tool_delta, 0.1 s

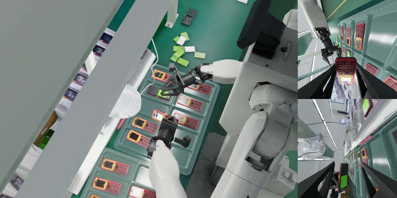R 65 1470 811, -90 8 -43, 3 99 12, 67. L 98 1467 653, 31 52 80, -23 85 -47, 49. Camera 1604, 0 89 46, 100 0 0

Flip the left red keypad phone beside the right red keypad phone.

R486497503514502513501 L483486509513500500481
